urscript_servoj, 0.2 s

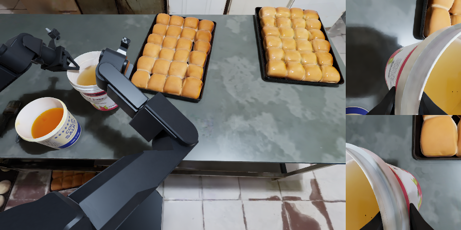R joints -51 30 49 -101 -66 -65 70, 526 -160 218, 45 27 -85, -17 -91 -39, 21. L joints 61 -14 -58 84 73 53 -72, 547 10 221, 27 -40 -87, -9 -91 39, 22. Camera 78 -391 754, 45 2 -89, 3 -100 -1
servoj([-0.8952, 0.5312, 0.8514, -1.7575, -1.1534, -1.1330, 1.2241]) # right
rq_move(201) # right
servoj([1.0719, -0.2514, -1.0182, 1.4665, 1.2722, 0.9288, -1.2507]) # left
rq_move(198) # left

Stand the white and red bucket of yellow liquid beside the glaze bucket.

servoj([-0.8659, 0.6050, 0.8158, -1.9234, -1.1298, -1.2135, 1.2270]) # right
rq_move(255) # right
servoj([1.0766, -0.2493, -1.0154, 1.5874, 1.2533, 1.0005, -1.2514]) # left
rq_move(255) # left
